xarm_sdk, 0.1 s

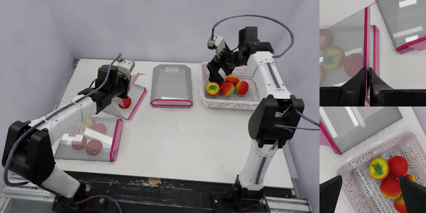R 490 -250 220, 50 54 -68, 82 -54 17, 89. L 428 136 182, 80 -27 -53, -37 -93 -8, 5. Camera -129 -27 838, 57 3 -82, 1 -100 -3
right.set_servo_cartesian([489.7, -249.9, 219.6, 166.1, -45.3, 66.4])
right.set_gripper_position(830)
left.set_servo_cartesian([428.2, 136.0, 181.8, -171.3, -57.8, -29.0])
left.set_gripper_position(42)

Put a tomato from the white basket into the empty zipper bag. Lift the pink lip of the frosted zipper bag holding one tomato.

right.set_servo_cartesian([495.7, -302.8, 176.4, 168.6, -38.6, 61.4])
right.set_gripper_position(835)
left.set_servo_cartesian([437.2, 134.4, 166.4, -155.1, -56.2, -42.6])
left.set_gripper_position(0)
